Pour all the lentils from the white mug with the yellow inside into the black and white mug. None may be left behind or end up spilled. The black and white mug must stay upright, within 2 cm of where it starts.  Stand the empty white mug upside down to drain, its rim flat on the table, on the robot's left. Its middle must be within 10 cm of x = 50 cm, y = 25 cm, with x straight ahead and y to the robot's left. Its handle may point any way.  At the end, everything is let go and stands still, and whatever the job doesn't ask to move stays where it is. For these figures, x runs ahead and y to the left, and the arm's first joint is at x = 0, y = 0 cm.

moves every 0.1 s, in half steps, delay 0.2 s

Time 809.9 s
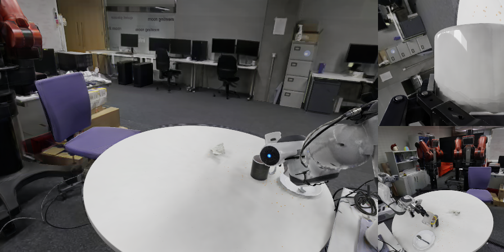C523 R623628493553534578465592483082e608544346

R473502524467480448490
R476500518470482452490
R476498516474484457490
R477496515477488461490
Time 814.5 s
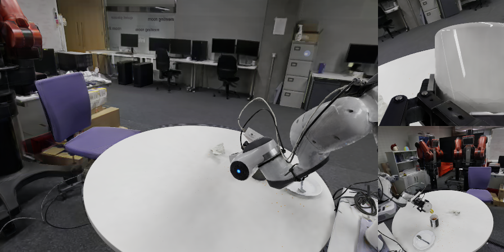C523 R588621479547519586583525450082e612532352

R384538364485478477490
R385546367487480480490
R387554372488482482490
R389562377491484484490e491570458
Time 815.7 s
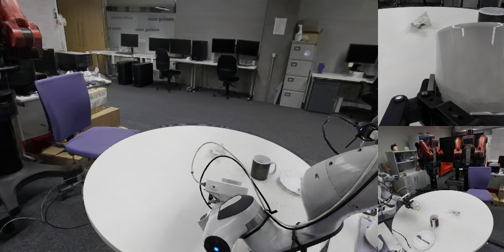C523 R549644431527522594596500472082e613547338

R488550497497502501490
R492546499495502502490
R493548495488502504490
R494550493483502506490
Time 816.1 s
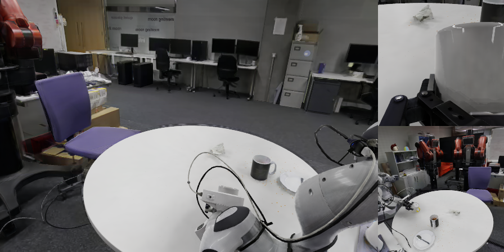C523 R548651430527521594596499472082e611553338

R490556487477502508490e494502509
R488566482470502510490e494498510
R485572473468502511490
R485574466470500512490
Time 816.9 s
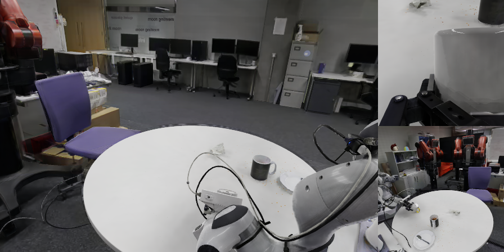C523 R547654428529529591596499470082e610553339

R481574434477498508490
R484568436480498507490
R489562442483500506490
R491554447485500505490
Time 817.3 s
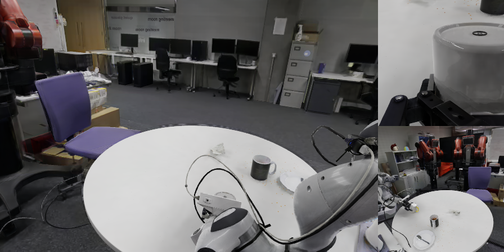C523 R544657422527534590596500472082e610553339

R495550459488502504490
R496548466488502504490
R498548471488502504490
R501548475488502502490
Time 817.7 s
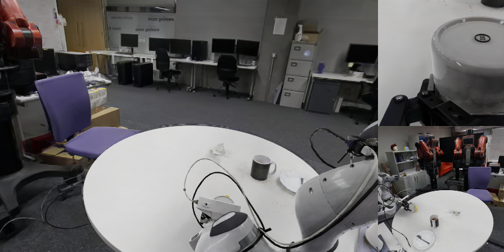C523 R543658419526535590596500472082e610553338

R501548477488500502490
R501548477488500502490
R501548477488500502490
R501548477488500502490
R501522487495500502514
R500496500500500500506
R496490483500500500506
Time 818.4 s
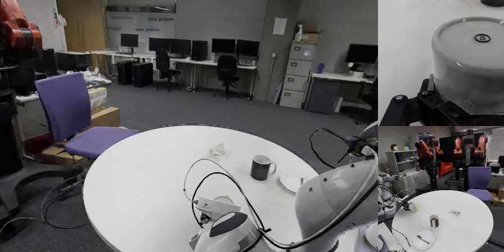C523 R543658419526535590596500472082e611553338

R491484468
R481474443
R478468425
R476454413
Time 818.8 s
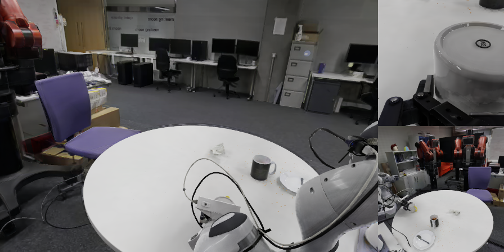C523 R542656417527534590596500471088e611553338

R478446410
R482438420e527476474
R487434435494502500500e528472479
R492446454494502500500
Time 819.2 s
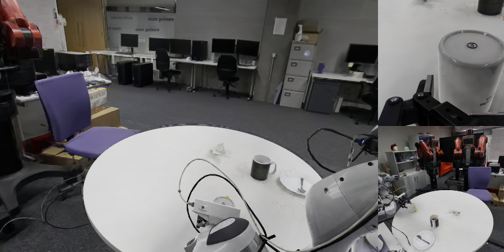C523 R538647405526533591596500472088e614550335

R497460469494500500500
R501484481494500500500
R503498488
R506506491
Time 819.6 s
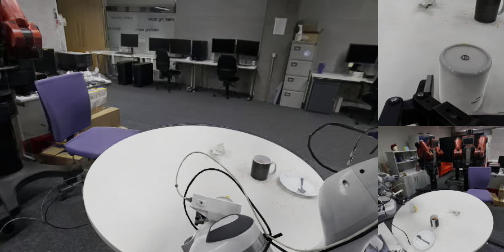C523 R536638400526533591596500472088e616547334

R505510493
R506510491
R506510491
R505508493
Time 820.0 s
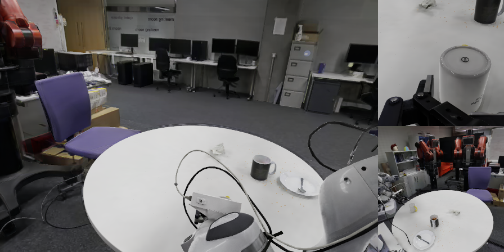C523 R536637400526534591596500472088e616546334

R504506495
R501504498
R499504502
R497504503
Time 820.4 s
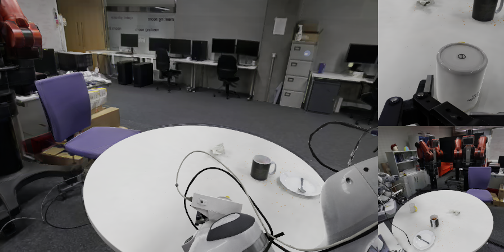C523 R537638399527535590596499472088e617546333

R497504503
R497504503
hold
hold
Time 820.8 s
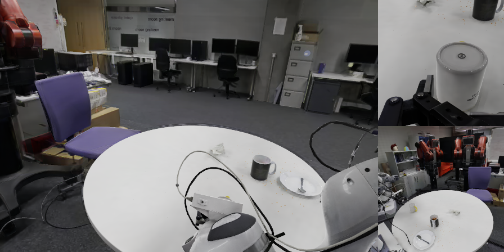C523 R537638399526535590596499472088e617546333

hold
hold
hold
hold
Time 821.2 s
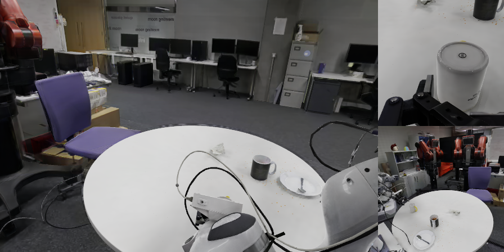C523 R537639399526535590596499472088e617546333

hold
hold
hold
hold
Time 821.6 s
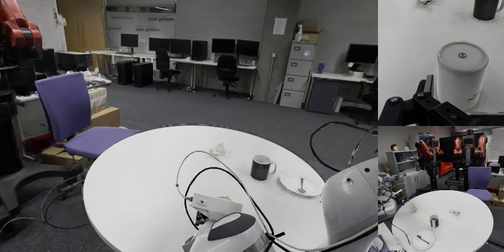C523 R537639399526535590596499472088e617546333

hold
hold
hold
hold
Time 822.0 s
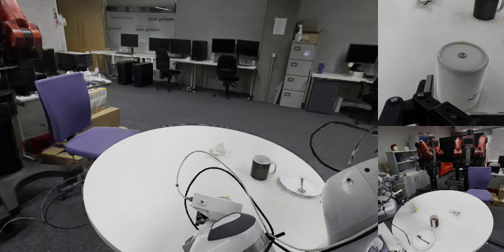C523 R537639399526535590596499472088e617546333

done
